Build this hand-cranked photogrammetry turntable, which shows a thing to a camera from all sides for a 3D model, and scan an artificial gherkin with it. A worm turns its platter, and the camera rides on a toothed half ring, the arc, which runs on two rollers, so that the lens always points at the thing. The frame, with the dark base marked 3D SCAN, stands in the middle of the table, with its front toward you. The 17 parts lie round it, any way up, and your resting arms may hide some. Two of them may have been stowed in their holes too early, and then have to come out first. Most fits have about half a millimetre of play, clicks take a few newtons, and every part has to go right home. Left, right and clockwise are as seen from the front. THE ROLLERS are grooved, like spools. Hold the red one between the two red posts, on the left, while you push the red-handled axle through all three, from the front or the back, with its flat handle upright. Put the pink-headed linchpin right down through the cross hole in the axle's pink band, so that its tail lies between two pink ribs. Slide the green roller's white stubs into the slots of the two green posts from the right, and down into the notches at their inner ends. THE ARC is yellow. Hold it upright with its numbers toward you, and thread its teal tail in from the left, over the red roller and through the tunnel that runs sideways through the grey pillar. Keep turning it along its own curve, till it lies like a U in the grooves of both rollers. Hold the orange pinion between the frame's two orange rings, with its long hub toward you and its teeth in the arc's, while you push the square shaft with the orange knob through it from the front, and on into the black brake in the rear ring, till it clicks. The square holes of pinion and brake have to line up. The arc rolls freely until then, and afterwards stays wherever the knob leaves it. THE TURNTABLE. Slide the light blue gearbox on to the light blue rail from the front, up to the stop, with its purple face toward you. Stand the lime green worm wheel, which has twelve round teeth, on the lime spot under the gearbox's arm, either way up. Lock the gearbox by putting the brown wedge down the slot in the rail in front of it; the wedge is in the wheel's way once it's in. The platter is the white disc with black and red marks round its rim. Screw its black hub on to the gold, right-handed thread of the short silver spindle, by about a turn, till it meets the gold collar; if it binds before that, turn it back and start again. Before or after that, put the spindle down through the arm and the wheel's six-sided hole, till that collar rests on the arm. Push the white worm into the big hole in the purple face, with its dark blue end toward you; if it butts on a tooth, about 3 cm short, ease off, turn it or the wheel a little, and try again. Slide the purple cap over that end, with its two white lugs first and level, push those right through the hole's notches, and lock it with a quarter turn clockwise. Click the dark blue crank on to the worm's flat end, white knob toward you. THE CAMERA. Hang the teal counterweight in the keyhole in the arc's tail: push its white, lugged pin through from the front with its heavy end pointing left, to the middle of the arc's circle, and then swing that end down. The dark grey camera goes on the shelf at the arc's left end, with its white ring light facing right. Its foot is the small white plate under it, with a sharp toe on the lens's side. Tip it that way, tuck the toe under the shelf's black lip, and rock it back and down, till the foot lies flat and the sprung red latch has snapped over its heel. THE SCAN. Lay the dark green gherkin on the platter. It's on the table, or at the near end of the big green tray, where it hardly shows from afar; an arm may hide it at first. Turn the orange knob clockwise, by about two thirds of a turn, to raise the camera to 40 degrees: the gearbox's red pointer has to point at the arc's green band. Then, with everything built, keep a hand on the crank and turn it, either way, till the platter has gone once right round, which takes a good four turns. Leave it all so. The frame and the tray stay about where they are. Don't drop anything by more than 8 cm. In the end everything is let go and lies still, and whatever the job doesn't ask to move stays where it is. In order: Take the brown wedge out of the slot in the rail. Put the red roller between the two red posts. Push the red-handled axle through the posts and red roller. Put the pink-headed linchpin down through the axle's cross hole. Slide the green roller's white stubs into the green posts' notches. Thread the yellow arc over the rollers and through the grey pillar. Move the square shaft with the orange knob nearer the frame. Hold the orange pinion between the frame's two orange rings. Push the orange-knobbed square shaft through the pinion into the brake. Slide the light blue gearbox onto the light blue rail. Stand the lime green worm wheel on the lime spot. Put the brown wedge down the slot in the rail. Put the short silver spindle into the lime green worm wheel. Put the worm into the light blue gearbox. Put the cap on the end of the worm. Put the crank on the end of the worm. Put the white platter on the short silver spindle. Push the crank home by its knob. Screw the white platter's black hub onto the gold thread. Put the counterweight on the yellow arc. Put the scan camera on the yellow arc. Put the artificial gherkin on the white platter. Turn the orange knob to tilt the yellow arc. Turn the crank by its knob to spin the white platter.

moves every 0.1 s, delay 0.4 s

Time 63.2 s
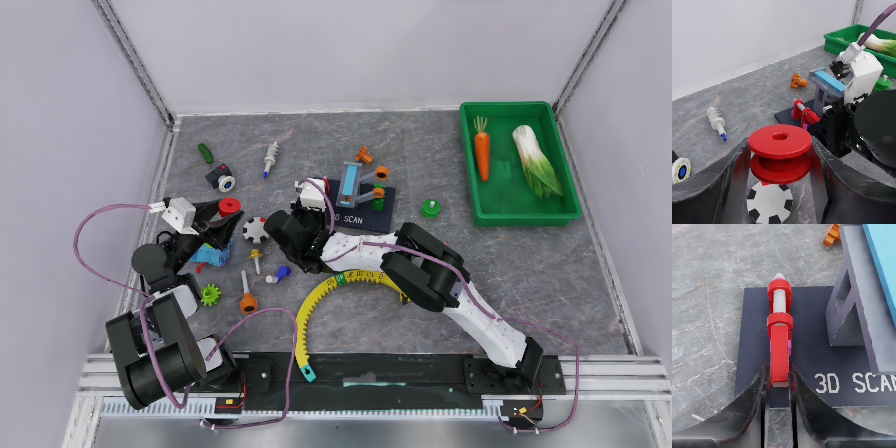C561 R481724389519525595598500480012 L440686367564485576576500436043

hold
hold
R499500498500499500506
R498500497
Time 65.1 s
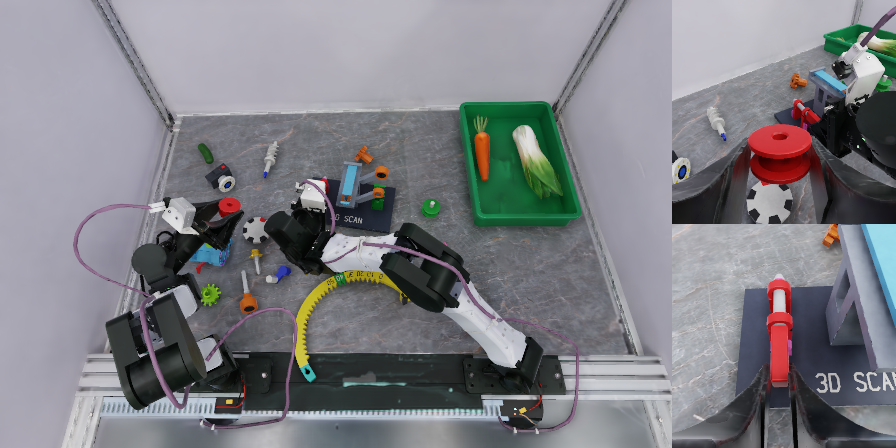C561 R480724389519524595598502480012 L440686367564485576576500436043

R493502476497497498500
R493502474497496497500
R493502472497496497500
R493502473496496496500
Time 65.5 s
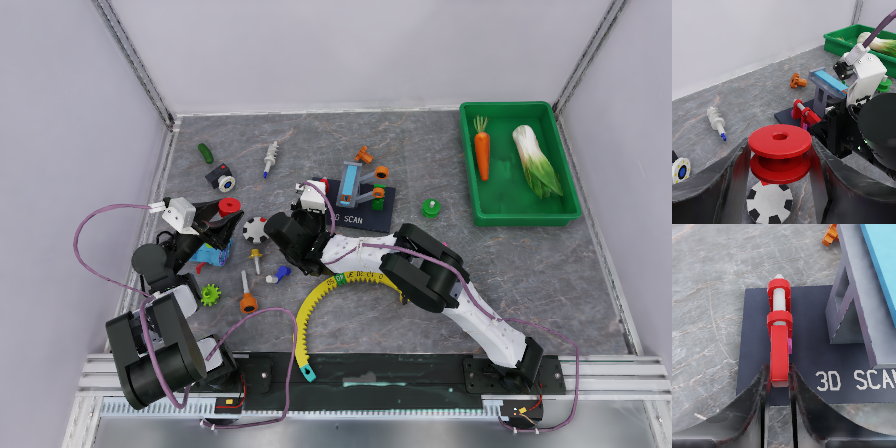C561 R480724388519523595598503479012 L440686367564485576576500436043

R493502472496496496500
R500500500500500500500
R500500500
hold
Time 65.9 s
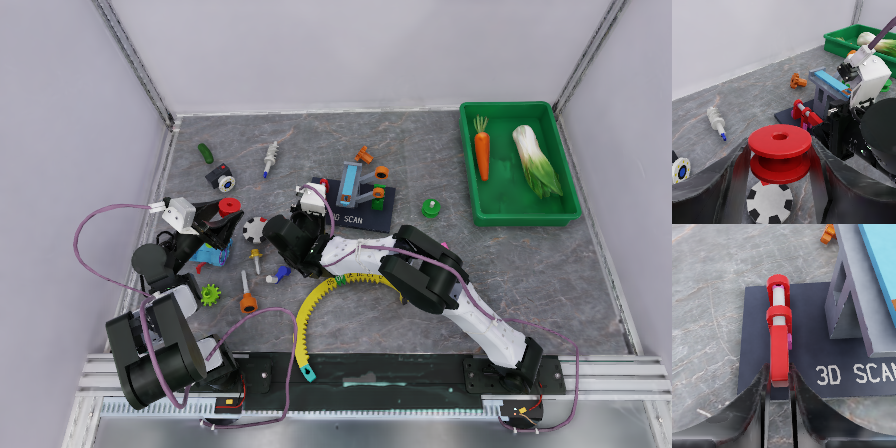C561 R480724387520522595598504478012 L440686367564485576576500436043

hold
hold
R501500502499499500500
R503500503498499498500
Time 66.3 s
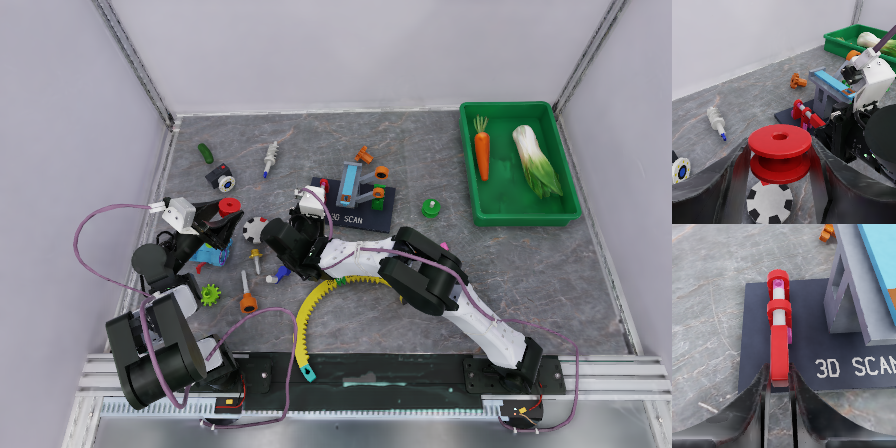C561 R480724386520522595598504478012 L440686367564485576576500436043

R503500502498498497500
R501500500497497496500
R499500498497497497500
R497500495497496497500
R497500494497496498500
R498501494497497498500
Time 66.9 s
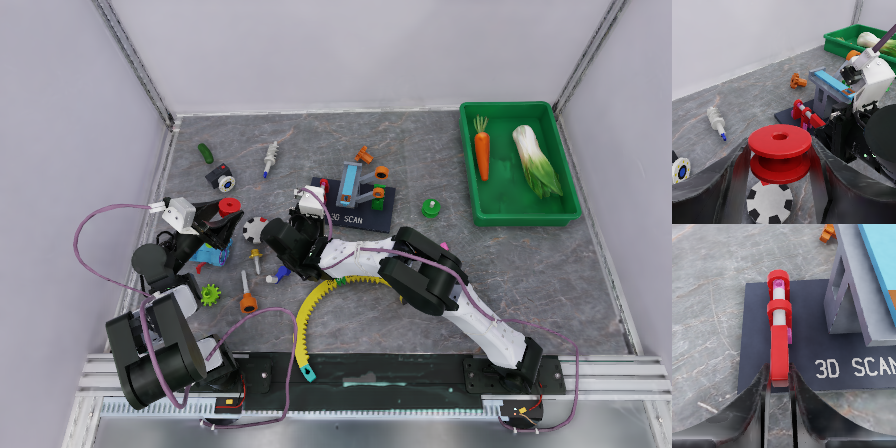C561 R480724386520522595598502479012 L440686367564485576576500436043

R498501494497497498500
R498501493497497498500
R498501492497497498500
R497501491497497498500
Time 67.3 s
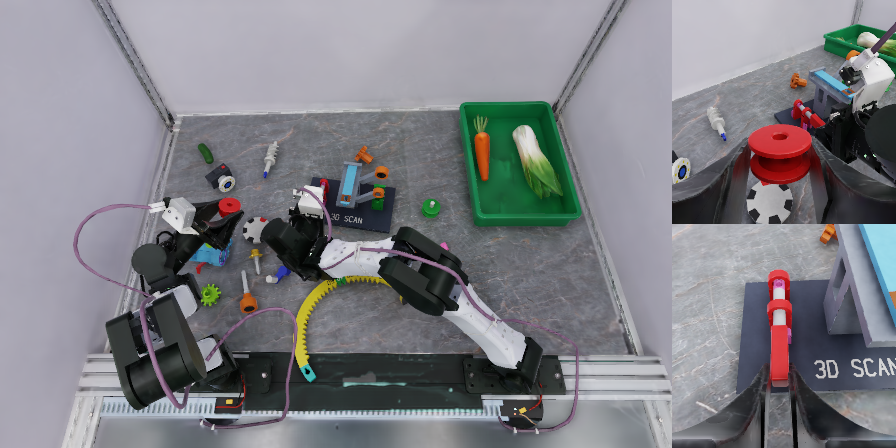C561 R480724386520522595598501479012 L440686367564485576576500436043

R497501490497497498500
R497501489497497498500
R497501487497497498500
R497501486497497498500
R496501484497497498500
R496501483497497497500
R496501481497497497500
R495501478497497497500
R495501476497497497500
R495501473497497497500
R495501473497497496500
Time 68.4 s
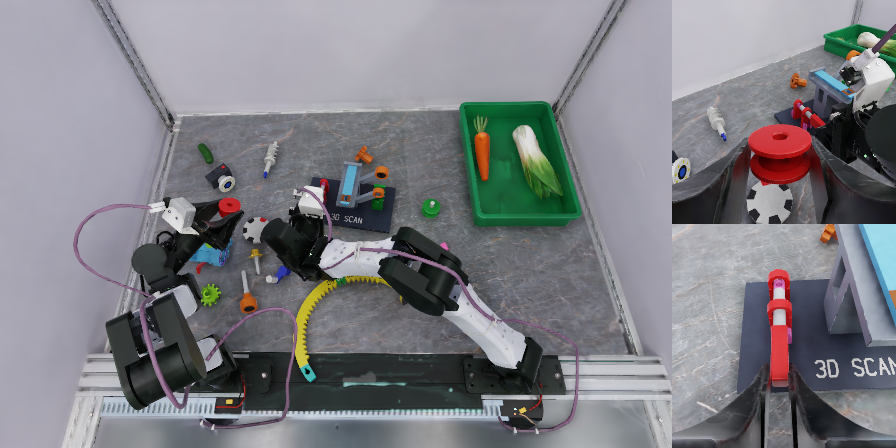C561 R480724386520522595598502479012 L440686367564485576576500436043

R496500474497497496500
R497499479497497498500
R499498484497497499500
R499497484497497499500
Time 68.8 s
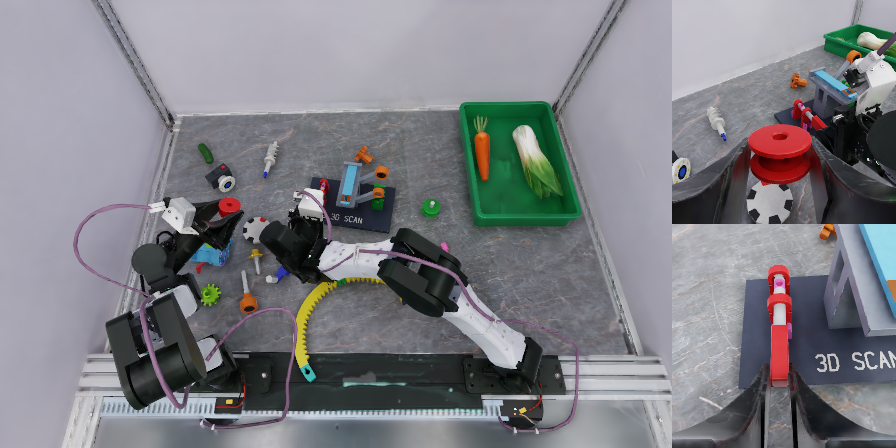C561 R479724382521521596598502478012 L440686367564485576576500436043

R498496483497497499500
R499496484497498499500
R499495483497498499500
R499495482497498499500
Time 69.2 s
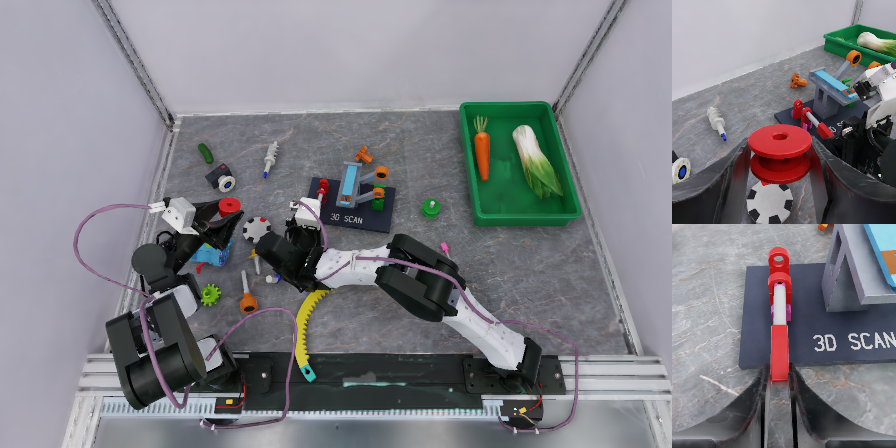C561 R478725379521521596598502479012 L440686367564485576576500436043

R500494485497498498500
R501492489497498499500
R502490493
R502489495
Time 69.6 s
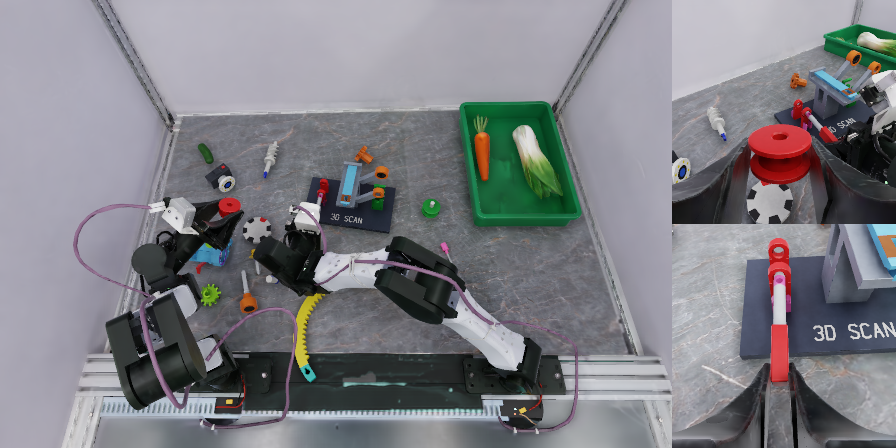C561 R477726376520521596598502479012 L440686367564485576576500436043

R502489495
R502488495
R502488496
R501491496
